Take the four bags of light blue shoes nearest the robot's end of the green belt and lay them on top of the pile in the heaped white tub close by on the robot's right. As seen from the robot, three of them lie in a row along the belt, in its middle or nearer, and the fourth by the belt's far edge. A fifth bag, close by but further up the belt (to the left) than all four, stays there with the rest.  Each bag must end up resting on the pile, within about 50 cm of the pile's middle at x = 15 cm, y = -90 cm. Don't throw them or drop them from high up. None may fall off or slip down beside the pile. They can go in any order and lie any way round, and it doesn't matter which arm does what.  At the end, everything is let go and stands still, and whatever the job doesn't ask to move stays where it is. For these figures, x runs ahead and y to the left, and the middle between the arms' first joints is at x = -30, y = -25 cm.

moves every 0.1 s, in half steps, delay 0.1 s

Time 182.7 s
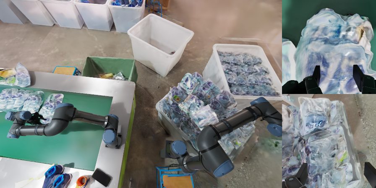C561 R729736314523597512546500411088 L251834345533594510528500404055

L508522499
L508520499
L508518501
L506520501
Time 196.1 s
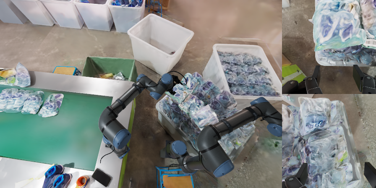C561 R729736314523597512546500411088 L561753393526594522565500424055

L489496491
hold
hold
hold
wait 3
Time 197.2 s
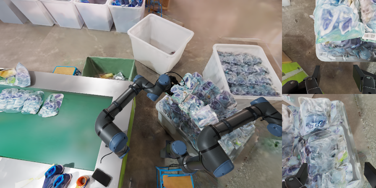C561 R729736314523597512546500411088 L557751390526594522565500424055

hold
hold
hold
hold
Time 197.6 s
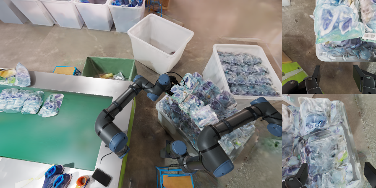C561 R729736314523597512546500411088 L557751390526594522565500424055

hold
hold
hold
hold
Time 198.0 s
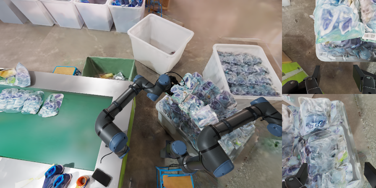C561 R729736314523597512546500411088 L557751390526594522565500424055

done
